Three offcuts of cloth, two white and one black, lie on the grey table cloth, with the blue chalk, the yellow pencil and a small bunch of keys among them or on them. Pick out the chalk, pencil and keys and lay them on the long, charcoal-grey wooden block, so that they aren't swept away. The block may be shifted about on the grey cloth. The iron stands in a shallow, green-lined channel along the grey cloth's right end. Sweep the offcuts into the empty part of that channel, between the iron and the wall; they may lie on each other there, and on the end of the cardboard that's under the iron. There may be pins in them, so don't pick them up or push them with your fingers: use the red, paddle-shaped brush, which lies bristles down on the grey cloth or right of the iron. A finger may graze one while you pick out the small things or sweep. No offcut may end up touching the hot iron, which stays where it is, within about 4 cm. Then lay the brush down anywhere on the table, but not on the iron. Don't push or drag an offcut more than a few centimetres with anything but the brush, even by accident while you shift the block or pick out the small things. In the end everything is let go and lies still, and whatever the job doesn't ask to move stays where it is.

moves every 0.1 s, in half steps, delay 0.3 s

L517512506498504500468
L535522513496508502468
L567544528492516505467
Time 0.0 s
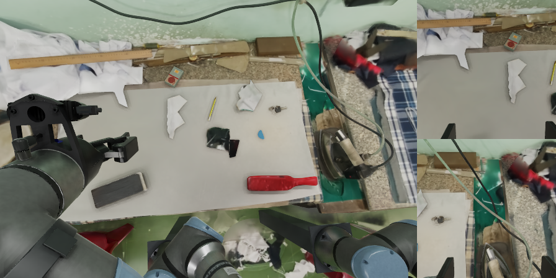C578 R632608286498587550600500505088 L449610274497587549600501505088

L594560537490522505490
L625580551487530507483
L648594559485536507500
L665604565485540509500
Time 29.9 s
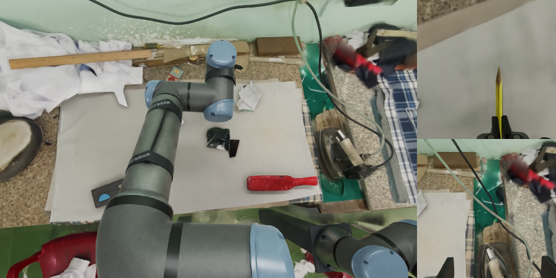C578 R632608286498587550600500505088 L510699327500600500595500469006

L500506500
L500506500
L500504498
L500502500
L500500500
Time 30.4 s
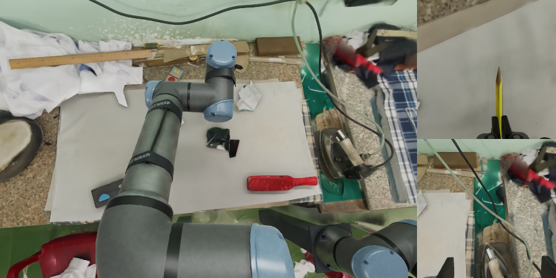C578 R632608286498587550600500505088 L510699327500600500595500469006

L500500500
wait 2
L483498486500504500494
L465498471500510500494
L428496442500518500494
L398492419502526500494
L368492394502534500494
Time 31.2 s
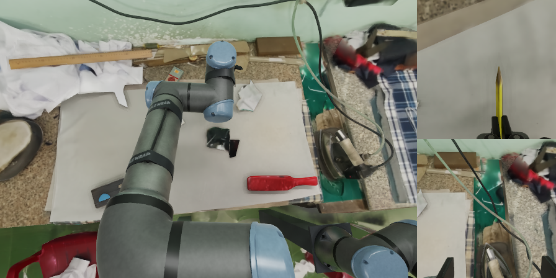C578 R632608286498587550600500505088 L510700327500600499595500469006

L348492376502542500494
L335492363500546500494
L326494356500548500494
L323494352500548500494
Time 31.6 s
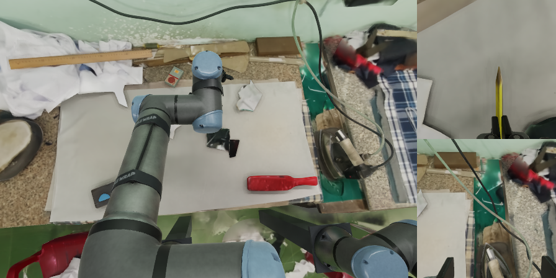C578 R632608286498587550600500505088 L499699318500600499591500459006

L321494352500550500494
L319494350502550500494
L319494350502550500494
L319494350502550500494
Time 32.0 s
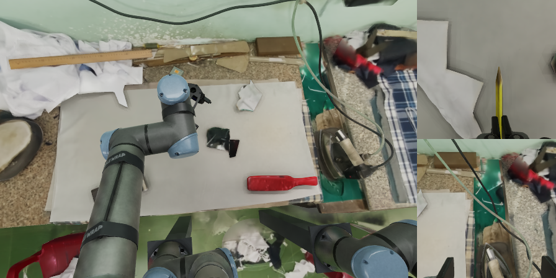C578 R632608286498587550600500505088 L478698301500600499582500442006

L321494350500550500494
L321494350500550500494
L323494348500550500494
L323494350500548500494
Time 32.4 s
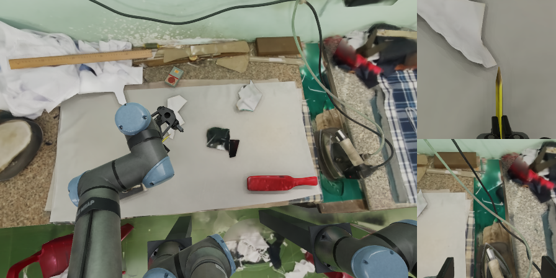C578 R632608286498587550600500505088 L456698283500600500568500426006

L325494350500548500494
L345506366500542500494
L364516382500538500494
L404538417500526500494
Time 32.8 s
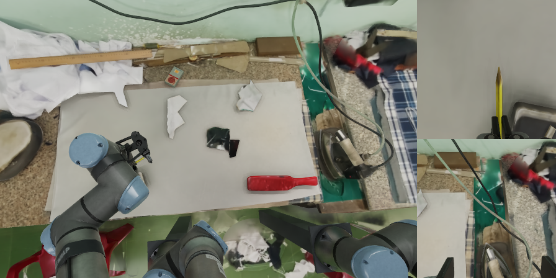C578 R632608286498587550600500505088 L434697266500600500551500414006

L437556446500518500494
L465558469500510500494
L482554484
L493538493
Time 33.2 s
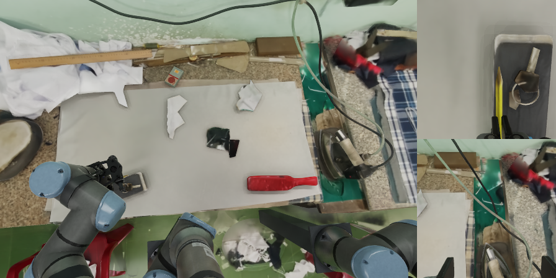C578 R632608286498587550600500505088 L417699252500600500537500407006

L498524496
L498512498500500500514
L500506498500500500514
L500502498500500500514
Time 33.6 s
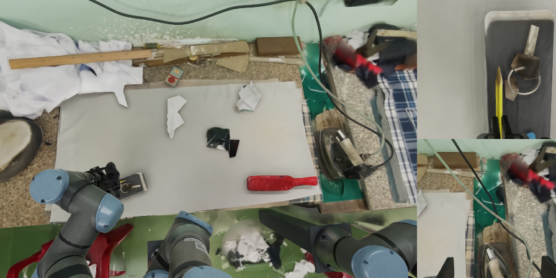C578 R632608286498587550600500505088 L414705249501600500534499406006

L500502500500500500514
hold
hold
hold
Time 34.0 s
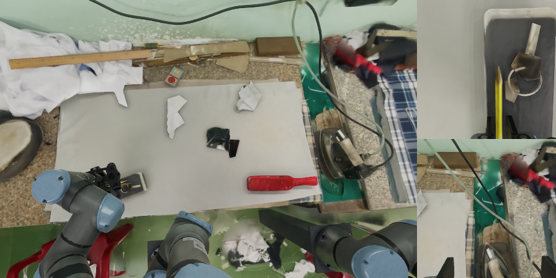C578 R632608286498587550600500505088 L414706249501600500533499406018

hold
L508478499
L516456501
L554442501502482500500
L589436502504464500500
L637448501506438499536
L677462502506420497536
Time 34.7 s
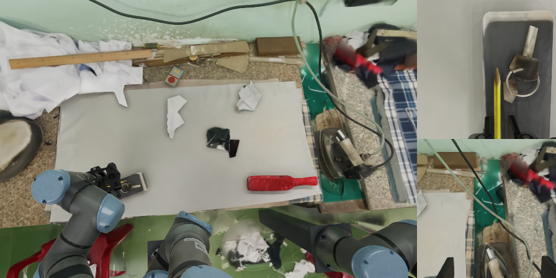C578 R632608286498587550600500505088 L415704249501600499534499406020

L705474501506406497536
L719482500508398495536
L727486499508396495521
L731488499508394495505
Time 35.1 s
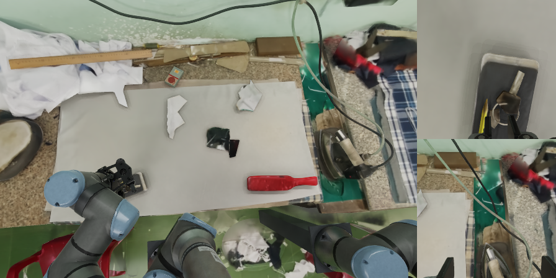C578 R632608286498587550600500505088 L429698249501600501554501416027

L733490496508392495500
L735490496508392495500
L741490496508388495500
L749488497508384495500
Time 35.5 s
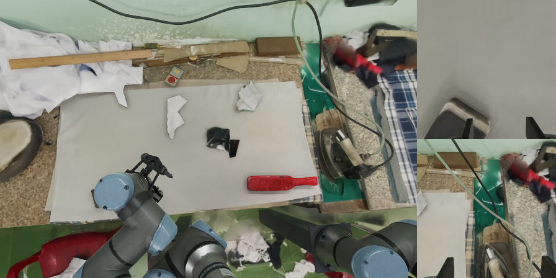C578 R632608286498587550600500505088 L455696250501600505584502445056

L757486496508380495500
L769486497510374497500
L783484498510368499500
L797484496510362501500
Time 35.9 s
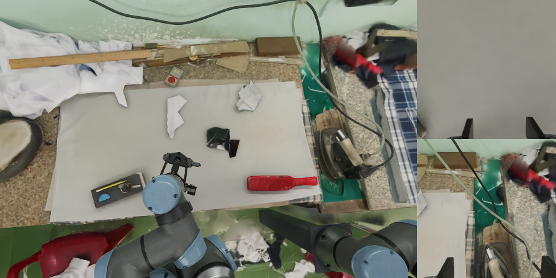C578 R632608286498587550600500505088 L479695250500600507598502480056

L811484495510356503500
L825484494511350505500
L841484492511344507500
L855486489511340509500
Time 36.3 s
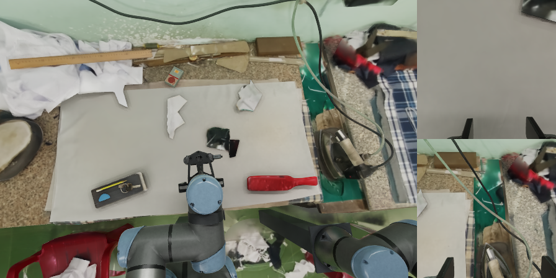C578 R632608286498587550600500505088 L499693250497600508599501515056

L866486488511334511500
L876488483511330511500
L884490480511328513500
L890492478511326513500
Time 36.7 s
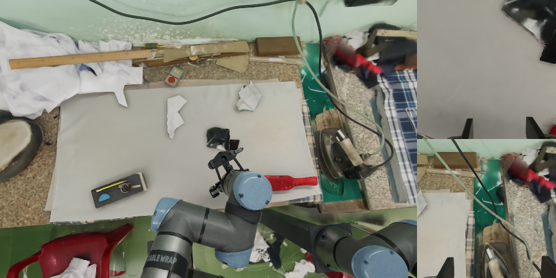C578 R632608286498587550600500505088 L521691252493599508586502550056

L877494477511332515500
L863496474511338515500
L825498474509356513500
L781500474509374511500
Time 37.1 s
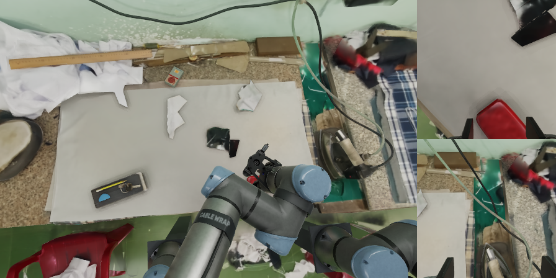C578 R632608286498587550600500505088 L548689253488599505557503582056

L718502474507404509500
L653504478505432508500
L589504484503460506500
L545502490502480502500
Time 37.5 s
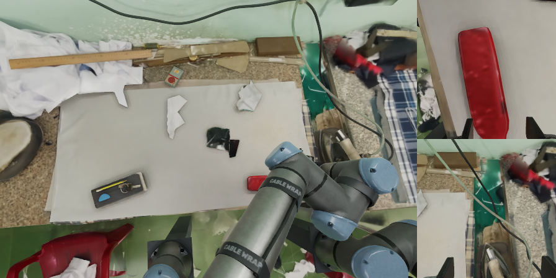C578 R632608286498587550600500505088 L579688252482598500511502599056

L522502494500490502500
L510500497
L504500498
hold
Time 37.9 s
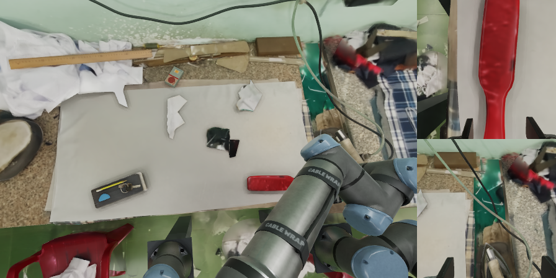C578 R632608286498587550600500505088 L593689250480598498489500599056

hold
hold
hold
L502524500
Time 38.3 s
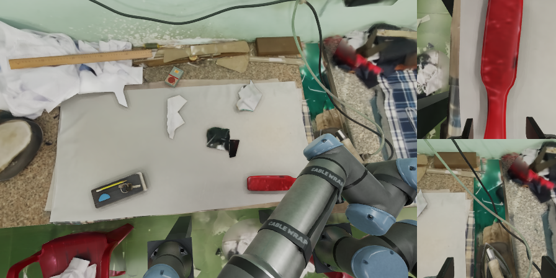C578 R632608286498587550600500505088 L594689250480598497487500599056

L504546498
L508582497502502498500
L512610495
L510612495
L508606495
L504584498
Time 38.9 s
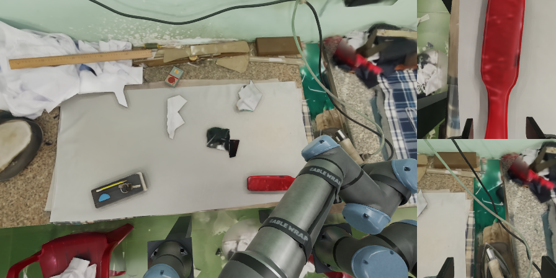C578 R632608286498587550600500505088 L595694249480598497488500599056

L502566498
L500544498
L500526498
L498514500500500500460
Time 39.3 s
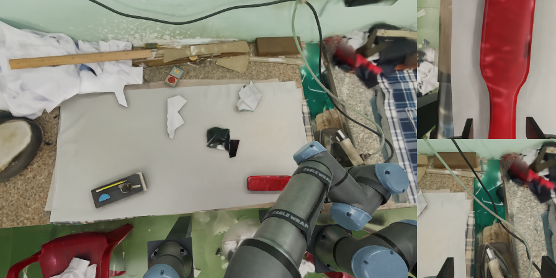C578 R632608286498587550600500505088 L596706249480598498488500599056

L498506500500500500460
L498502500500500500460
hold
L500500500500500500460
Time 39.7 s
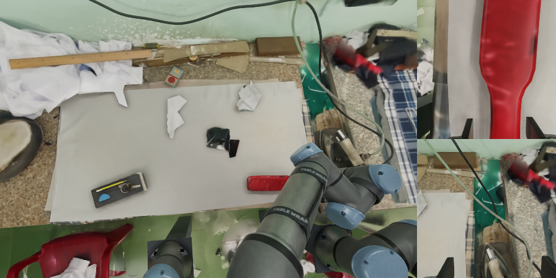C578 R632608286498587550600500505088 L596710249481598498488500599056

L500498500500500502462
L500476500500500502462
L500454500500500502462
L500428500
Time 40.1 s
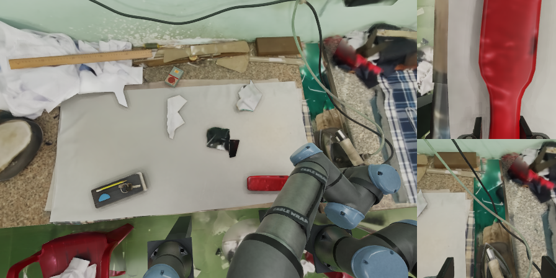C578 R632608286498587550600500505088 L596710249481598498488500599038

L502408502
L502424502
L502444502
L502466500
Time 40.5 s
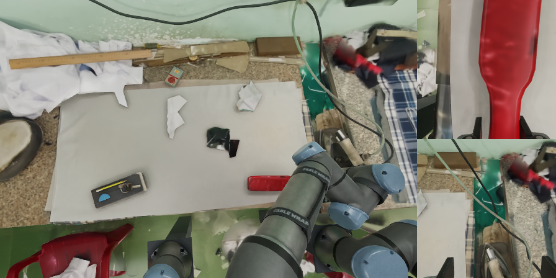C578 R632608286498587550600500505088 L596706249479598498488500599038

L502480500
L502488500
L502496500
hold
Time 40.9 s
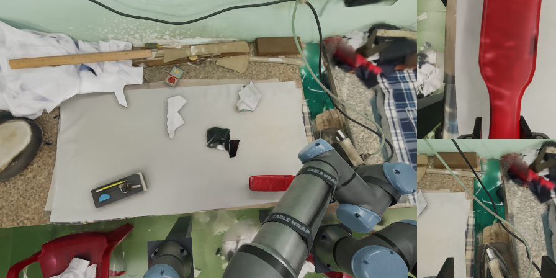C578 R632608286498587550600500505088 L596699249479598498488500599038

L500504500
L500506500
L500506500
L500506500
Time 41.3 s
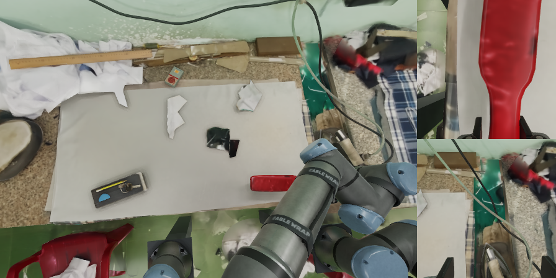C578 R632608286498587550600500505088 L596697249480598498488500599038

L498506500
L498506500
hold
hold
hold
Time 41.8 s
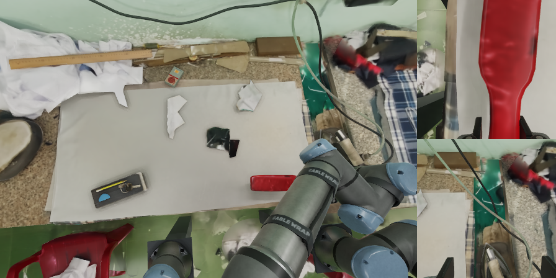C578 R632608286498587550600500505088 L596698249480598498488499599038

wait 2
L483498514498512500490
L467496529498522500490
L433496556498542500490
L405492581498558500490
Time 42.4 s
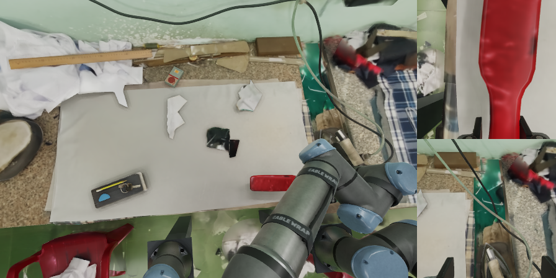C578 R632608286498587550600500505088 L596698249480598498489500599038

L375492606496576502490
L355492624496588502490
L340492637496598502490
L331492644496602502490
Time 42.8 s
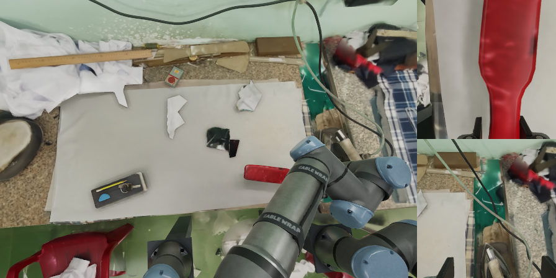C578 R632608286498587550600500505088 L589698255479598500504501600038

L327492647496604504490
L325490647496606504490
L325490647496606504490
L325490647496606504490
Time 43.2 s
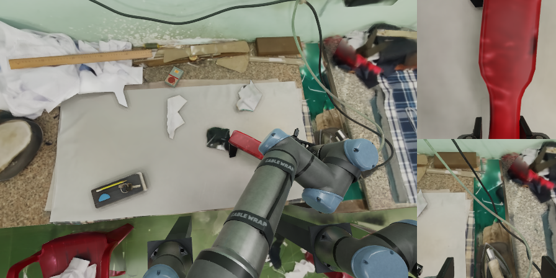C578 R632608286498587550600500505088 L571698271480598506542503591038

L325490647496606504490
L325492647496606504490
L340496635496600502490
L355502622498594502490
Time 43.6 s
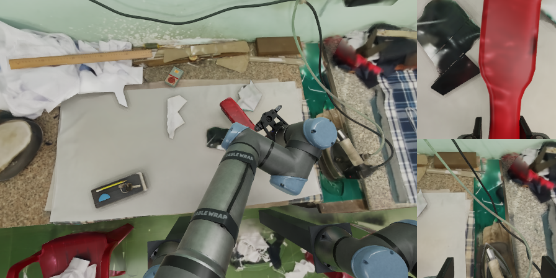C578 R632608286498587550600500505088 L550697289482598512577506564038

L390520593498568502490
L424538565500546502490
L453536538500526502490
L476528520500512500490
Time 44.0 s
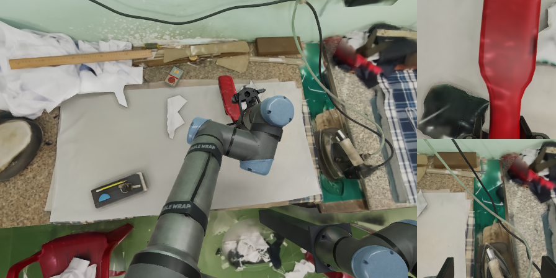C578 R632608286498587550600500505088 L530697305488598517596508527038

L489516509
L496508504
L498504502
hold
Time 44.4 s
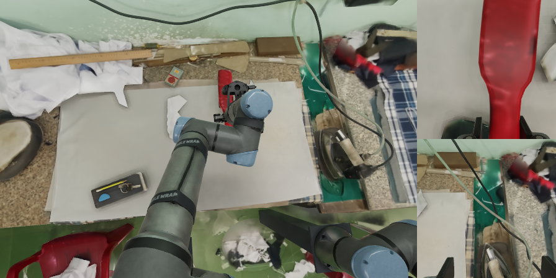C578 R632608286498587550600500505088 L523701311490598518599508512038

hold
hold
hold
L504520498
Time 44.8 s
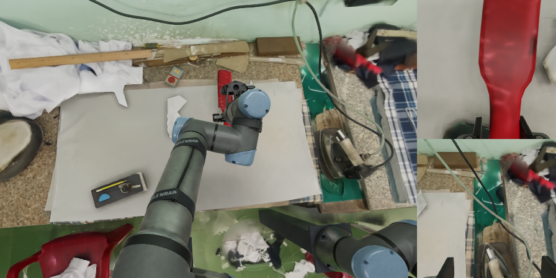C578 R632608286498587550600500505088 L522701312490598518599508512038

L505538493
L509550493
L511554493
L532542495
L552528495
L574516495
L590506498500498500490
